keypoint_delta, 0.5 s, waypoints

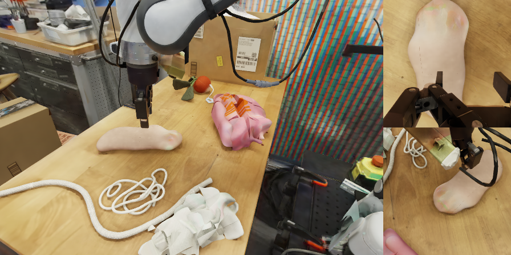R -115 332 515, -1 100 1, 4 1 -100, 64. Camera 447, 2 57 82, 100 -4 0

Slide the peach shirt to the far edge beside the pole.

R501599494498502501509500493
